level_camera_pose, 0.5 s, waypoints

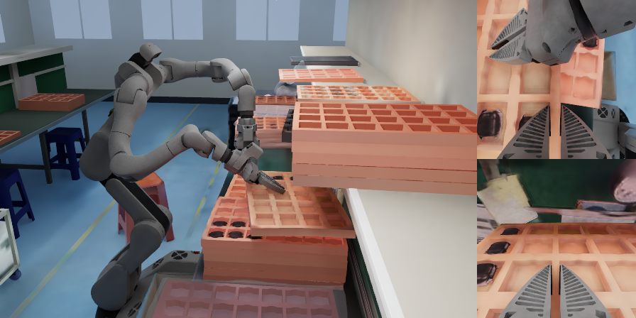R 162 667 1487, 83 56 2, 3 0 -100, 14. L 37 663 1605, 2 96 -29, -100 1 -3, 19. Camera 931, 0 34 94, 100 0 0
R541667622583556502503500400014 L509666651502596471400501497019

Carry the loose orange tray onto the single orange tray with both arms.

R522661669579556525529501404001 L485661690509596473404501471000
